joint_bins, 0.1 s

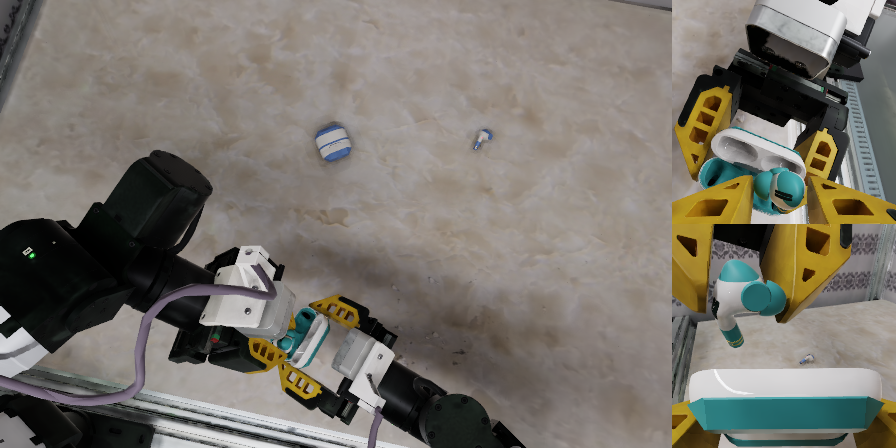R joints 57 95 16 77 -15 0, 175 39 153, 32 95 -4, 95 -32 0, 59. L joints -31 73 57 -50 53 42, 167 56 208, -17 -81 -56, -96 2 27, 22. Camera 151 -7 779, 24 6 -97, 21 -98 -1

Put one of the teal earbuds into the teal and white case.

128 128 128 128 128 128 134 127 128 126 131 127 126 51
